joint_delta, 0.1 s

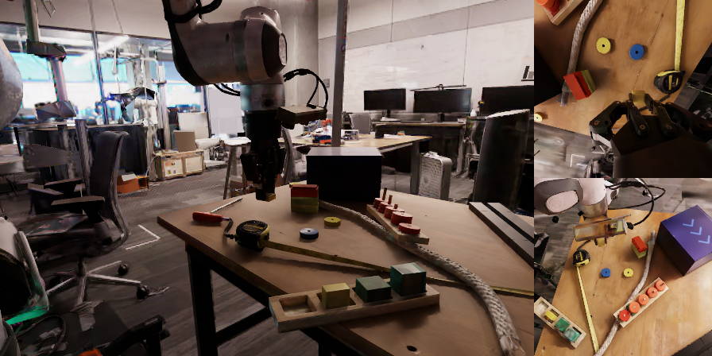R joints -35 18 58 -129 -22 138 -68, 496 210 79, -1 1 -100, -96 -28 1, 26. Camera 64 -311 258, 63 75 -22, 76 -65 -3

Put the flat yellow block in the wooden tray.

R378402593421609536336474
